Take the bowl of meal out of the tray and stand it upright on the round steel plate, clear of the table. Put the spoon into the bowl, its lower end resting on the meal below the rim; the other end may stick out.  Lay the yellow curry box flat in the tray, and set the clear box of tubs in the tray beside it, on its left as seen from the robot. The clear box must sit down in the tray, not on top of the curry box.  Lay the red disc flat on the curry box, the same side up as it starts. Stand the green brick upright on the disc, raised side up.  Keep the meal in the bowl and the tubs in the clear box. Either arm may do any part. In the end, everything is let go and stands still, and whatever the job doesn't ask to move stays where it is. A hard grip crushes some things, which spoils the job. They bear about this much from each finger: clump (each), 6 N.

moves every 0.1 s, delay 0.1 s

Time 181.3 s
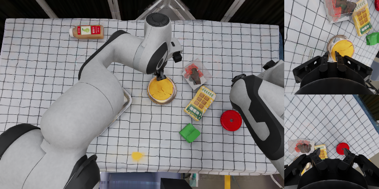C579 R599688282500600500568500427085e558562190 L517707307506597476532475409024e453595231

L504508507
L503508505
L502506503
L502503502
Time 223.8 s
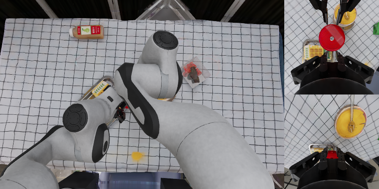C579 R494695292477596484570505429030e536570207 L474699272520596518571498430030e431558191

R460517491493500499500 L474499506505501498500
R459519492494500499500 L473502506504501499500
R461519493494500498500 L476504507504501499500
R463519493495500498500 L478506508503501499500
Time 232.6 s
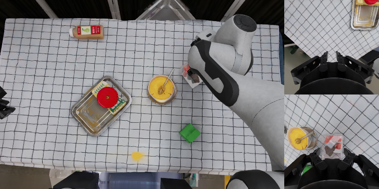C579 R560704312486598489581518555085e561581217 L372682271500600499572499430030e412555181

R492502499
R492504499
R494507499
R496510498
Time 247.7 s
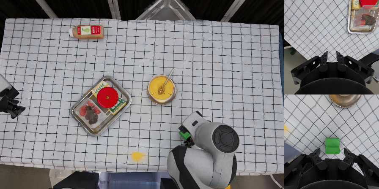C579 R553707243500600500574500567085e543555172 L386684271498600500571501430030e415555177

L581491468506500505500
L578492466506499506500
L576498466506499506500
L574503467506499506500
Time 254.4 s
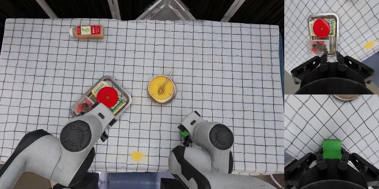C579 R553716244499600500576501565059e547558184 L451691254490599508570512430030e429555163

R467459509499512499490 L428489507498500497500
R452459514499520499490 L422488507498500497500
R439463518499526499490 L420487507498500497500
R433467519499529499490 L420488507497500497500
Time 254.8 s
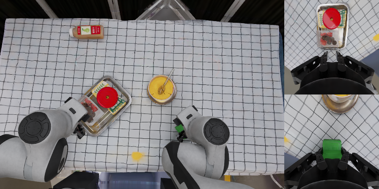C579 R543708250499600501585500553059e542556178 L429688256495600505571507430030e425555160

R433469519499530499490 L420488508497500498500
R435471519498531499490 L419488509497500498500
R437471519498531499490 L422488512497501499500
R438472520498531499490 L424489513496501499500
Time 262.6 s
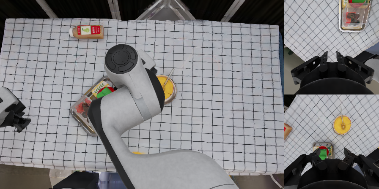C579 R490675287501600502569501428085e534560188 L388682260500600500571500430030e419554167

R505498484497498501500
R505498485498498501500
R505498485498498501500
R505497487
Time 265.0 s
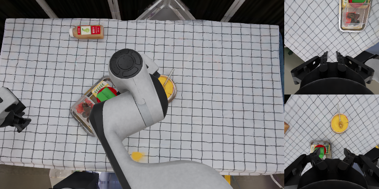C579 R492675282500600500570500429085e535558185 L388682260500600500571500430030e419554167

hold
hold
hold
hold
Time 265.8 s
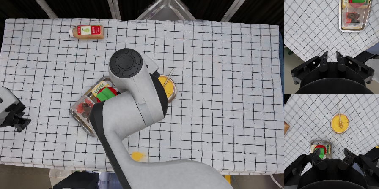C579 R492675283500600500570500429085e535559185 L388682260500600500571500430030e419554167

hold
hold
hold
hold
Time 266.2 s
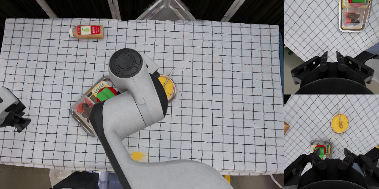C579 R492675283500600500570500429085e535559185 L388682260500600500571500430030e419554167

done
